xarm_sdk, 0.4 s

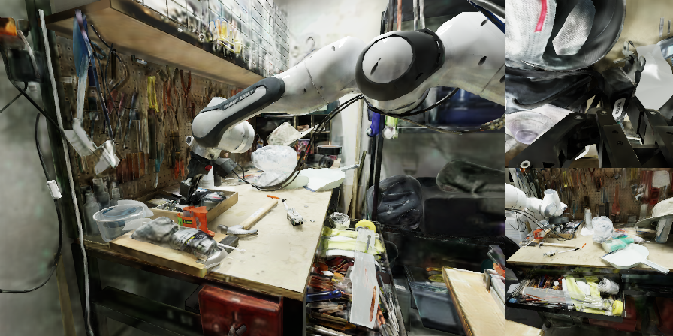R 873 -76 42, 40 15 -91, -34 94 0, 23. Camera 321 485 291, 47 -86 -19, -88 -47 -2
arm.set_servo_cartesian([873.2, -75.7, 42.1, 179.9, 25.1, -159.9])
arm.set_gripper_position(227)

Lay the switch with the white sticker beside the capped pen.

arm.set_servo_cartesian([858.6, -79.5, 67.1, 179.9, 25.1, -159.9])
arm.set_gripper_position(2)
